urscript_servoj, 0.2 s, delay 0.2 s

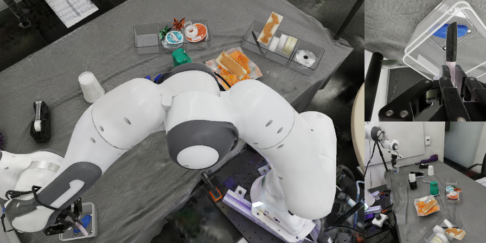R joints 36 43 21 -90 1 114 -141, 326 533 112, -37 -7 -93, 21 -98 0, 10. Camera 14 371 1055, 35 -29 -89, -65 -76 -1
servoj([0.6302, 0.7588, 0.3678, -1.5648, 0.0186, 1.9874, -2.4539])
rq_move(223)

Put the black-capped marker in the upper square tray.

servoj([0.6414, 0.7693, 0.3507, -1.5927, -0.0101, 2.0468, -2.4523])
rq_move(255)
